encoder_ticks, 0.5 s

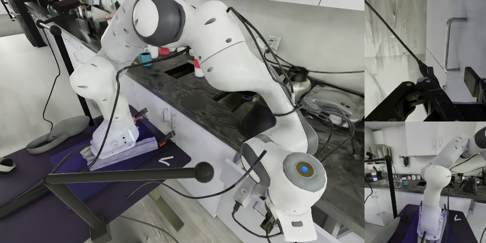R joints -56 44 -24 -99 47 139 -22, 178 -659 -55, 23 -6 -97, 97 2 23, 44. Camera -181 -624 549, 50 56 -67, 74 -67 0
1413,2553,1771,921,2579,3630,1801,44

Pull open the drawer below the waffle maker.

1551,2543,1703,921,2475,3648,1978,46
